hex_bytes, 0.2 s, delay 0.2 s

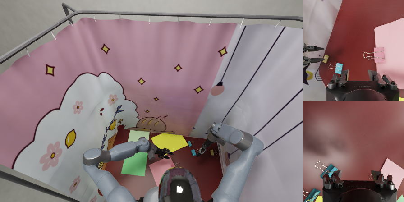R 371 1190 472, -39 88 -28, -54 -47 -70, 71. L 141 1188 456, 75 66 -2, -64 72 -27, 49. Camera 1301, -1 74 67, 100 2 0

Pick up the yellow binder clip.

8857347928B88747424C57FC81D7EA8FB851836831
